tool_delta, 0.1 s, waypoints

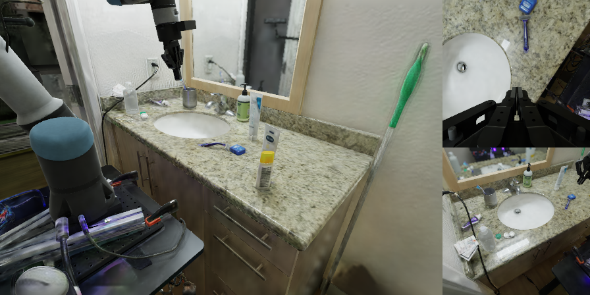R -150 113 788, 13 99 6, -25 10 -96, 1. Camera 375, 1 45 89, 100 -3 0

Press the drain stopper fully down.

R455434554508511532499
